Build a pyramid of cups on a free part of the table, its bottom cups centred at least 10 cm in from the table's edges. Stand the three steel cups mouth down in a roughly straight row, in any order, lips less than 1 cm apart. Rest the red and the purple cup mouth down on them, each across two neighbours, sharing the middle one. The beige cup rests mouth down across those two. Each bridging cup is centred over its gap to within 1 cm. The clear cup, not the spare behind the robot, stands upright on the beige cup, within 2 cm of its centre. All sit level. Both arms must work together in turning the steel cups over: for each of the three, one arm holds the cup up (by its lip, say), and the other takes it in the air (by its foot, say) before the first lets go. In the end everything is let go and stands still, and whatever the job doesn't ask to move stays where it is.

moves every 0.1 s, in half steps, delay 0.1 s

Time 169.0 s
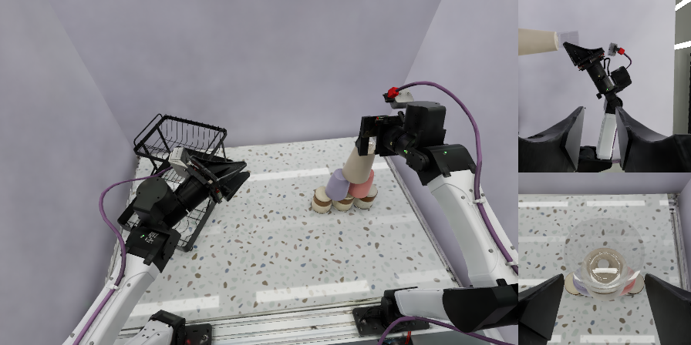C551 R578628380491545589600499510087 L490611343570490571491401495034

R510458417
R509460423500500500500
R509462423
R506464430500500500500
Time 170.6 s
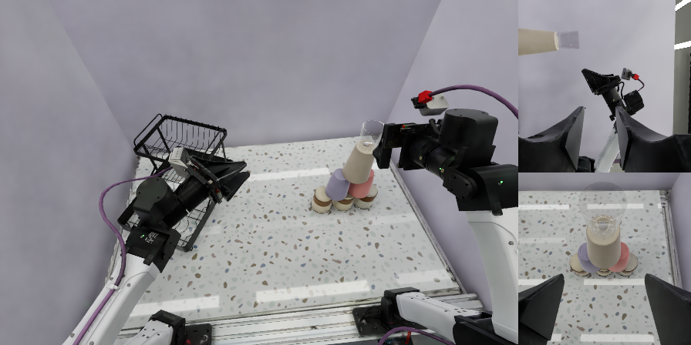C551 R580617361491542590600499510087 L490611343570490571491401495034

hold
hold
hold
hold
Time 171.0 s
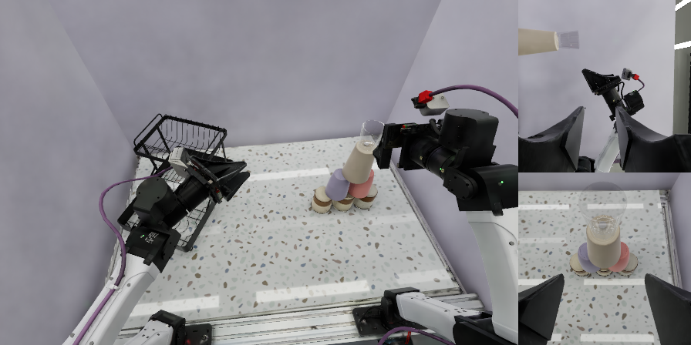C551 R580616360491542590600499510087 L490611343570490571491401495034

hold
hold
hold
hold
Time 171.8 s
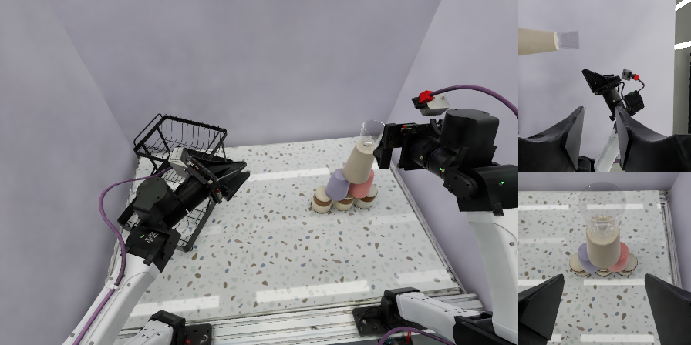C551 R580616360492542590600499510087 L490611343570490571491401495034

done
